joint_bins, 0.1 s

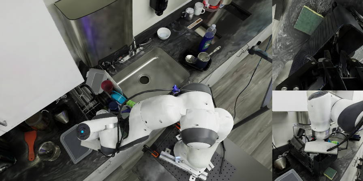R joints 23 6 14 -131 -27 128 119, 436 244 185, 13 -32 -94, 91 41 -1, 20. Camera 98 344 1251, 31 -33 -89, -74 -67 -1

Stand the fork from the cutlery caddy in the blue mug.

127 130 128 127 126 130 129 61
